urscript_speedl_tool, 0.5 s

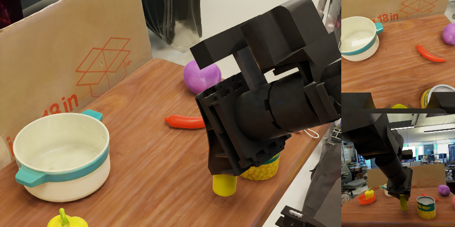R 66 435 508, -52 66 55, 73 0 69, 26. Camera 494, 0 58 82, 100 0 0

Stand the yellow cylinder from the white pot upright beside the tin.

speedl(in_tool([-0.013, 0.001, 0.010, 0.00, 0.00, 0.00]), a=5)
rq_move(255)
